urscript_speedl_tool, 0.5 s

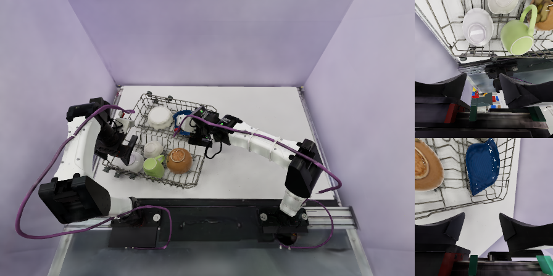R -1 676 448, -31 75 59, 20 -56 81, 91. L -354 668 302, -1 100 2, 97 2 -24, 91. Camera 857, 0 86 51, 100 0 0

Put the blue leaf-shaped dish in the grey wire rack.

speedl(in_tool([-0.001, -0.003, 0.000, 0.01, 0.00, 0.01]), a=5) # right
rq_move(0) # right
speedl(in_tool([0.000, 0.000, 0.000, 0.00, 0.00, 0.00]), a=5) # left
rq_move(0) # left
